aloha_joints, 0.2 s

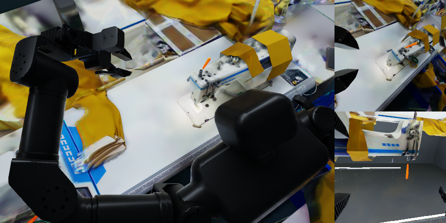R joints 69 -15 -49 -118 67 -43 -58, 171 -395 189, 88 34 33, -35 0 94, 91. L joints 39 124 69 -91 55 -2 -82, 435 151 458, 3 -63 -78, -77 48 -42, 37. Camera -87 334 1053, 45 -28 -85, -53 -85 0
[0.686, 2.171, 1.207, -1.596, 0.961, -0.028, -1.437, 0.39, 1.206, -0.269, -0.855, -2.052, 1.172, -0.753, -1.016, 0.97]

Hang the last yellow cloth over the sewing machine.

[0.686, 2.171, 1.207, -1.596, 0.961, -0.028, -1.437, 0.40, 1.239, -0.254, -0.869, -2.070, 1.162, -0.754, -1.027, 1.00]
